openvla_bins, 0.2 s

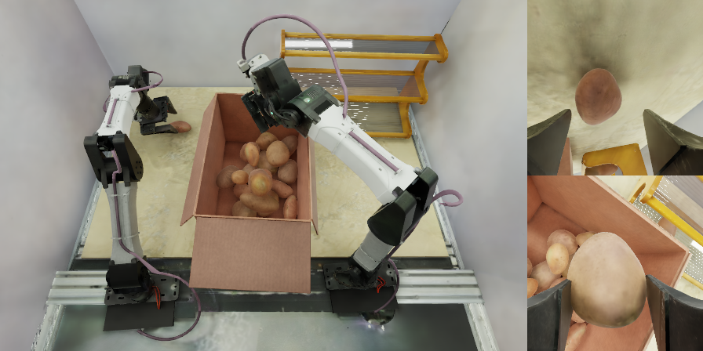R 27 -171 748, -19 -37 91, 84 -54 -4, 69. L -328 -193 1026, 10 26 96, -15 -95 28, 74. Camera 859, 1 -48 -88

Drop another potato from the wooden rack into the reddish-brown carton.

119 147 157 118 135 122 80 127 128 127 127 128 127 215
